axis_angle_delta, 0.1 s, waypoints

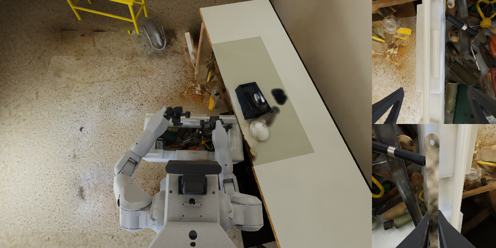R 560 -189 315, 34 -1 -94, 94 -4 34, 12. L 584 49 370, 17 -43 -89, -98 1 -20, 89. Camera 78 27 1611, 35 -1 -94, 0 -100 1

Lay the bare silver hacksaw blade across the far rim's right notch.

right position: 1.7 -0.1 -0.5; rotation: 0.15 -0.63 0.76 0.5; gripper: 0.0
left position: 0.1 0.0 0.1; rotation: -0.80 0.12 -0.58 0.5; gripper: 9.0
